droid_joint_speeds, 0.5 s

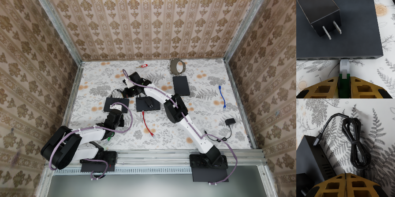R joints 42 159 139 -30 -32 21, 412 208 21, 3 74 -67, 57 -56 -60, 0. L joints -33 71 12 11 -18 -19, 255 220 22, 70 -4 -71, -6 -100 0, 11. Camera -161 -9 975, 50 5 -86, 4 -100 -3

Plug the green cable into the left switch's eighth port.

[0.00, 0.00, 0.00, 0.00, 0.00, 0.00, 1.00, 0.02, 0.05, 0.02, 0.04, 0.02, 0.02, 1.00]
